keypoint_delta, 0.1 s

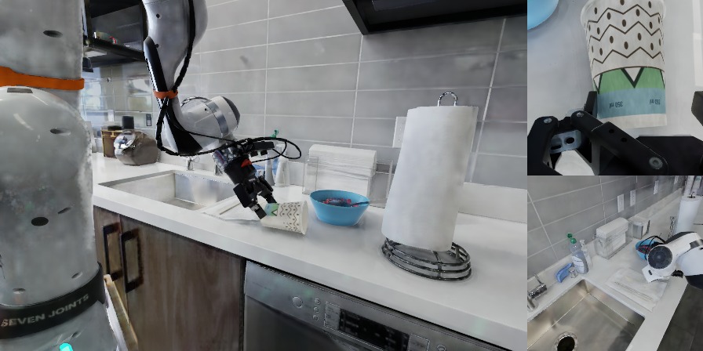R 28 245 657, 61 74 -29, -39 -3 -92, 88. Camera 460, 1 21 98, 100 -3 0

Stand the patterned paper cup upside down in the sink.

R472535519536453493539459492
